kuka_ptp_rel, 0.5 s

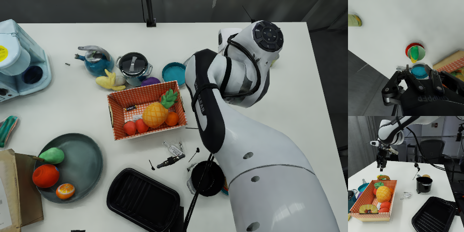R joints -19 47 6 -75 9 136 -67, 787 -177 126, 28 11 -95, -70 71 -12, 58. Camera 450 0 782, 29 -3 -96, -11 -99 0

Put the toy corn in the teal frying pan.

PTP_REL {A1 1.52, A2 6.89, A3 -1.13, A4 10.96, A5 -1.81, A6 -8.38, A7 2.45}
GRIP(57.7)
